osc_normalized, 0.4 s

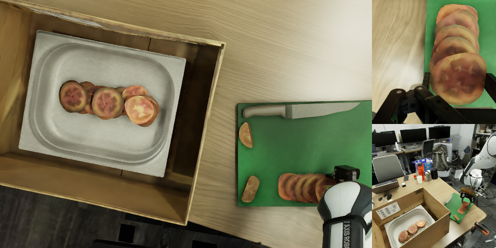R 414 -214 61, -6 30 -95, 98 20 0, 69. Camera 670 83 1256, -13 4 -99, 15 -99 -6

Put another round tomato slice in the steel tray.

[0.001, 0.004, 0.063, 0.000, 0.000, 0.000, -0.68]
